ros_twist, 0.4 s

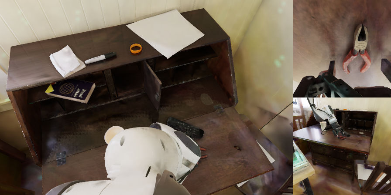R 492 -112 -4, 15 -58 -80, 98 19 5, 78. Camera 197 69 837, 55 9 -83, 15 -99 0

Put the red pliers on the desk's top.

twist: {linear: {x: -0.002, y: -0.001, z: 0.003}, angular: {x: 0.01, y: 0.03, z: 0.02}}
gripper: {position: 0.033}
